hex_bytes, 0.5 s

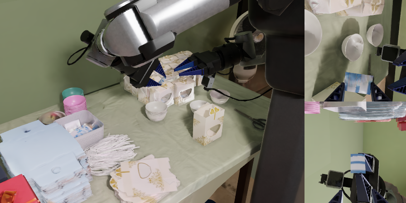R 91 509 1059, -90 19 -40, 42 4 -91, 34. L 28 520 1024, 56 64 53, 51 -77 38, 31. Camera 707, 0 51 86, 100 0 0

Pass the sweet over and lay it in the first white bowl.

8008008708207E9862AAE7E38618407B67FD7F6C3F
